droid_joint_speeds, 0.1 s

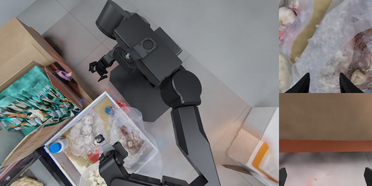R joints 34 8 -3 -110 0 -3 21, 360 -268 -191, 83 -9 -56, -1 -99 16, 99. L joints 111 -54 -112 107 92 -43 -72, 477 219 138, 1 -12 -99, -100 5 -1, 40. Torso joints 200. Base. Camera 288 167 801, -10 -11 -99, -76 65 0

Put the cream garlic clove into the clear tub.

[0.00, 0.00, 0.00, 0.00, 0.00, 0.00, 0.00, 0.01, -0.12, 0.47, 0.00, -0.56, 0.00, -0.25, 0.01, 0.65, 0.000, 0.000, 0.000, 0.00]
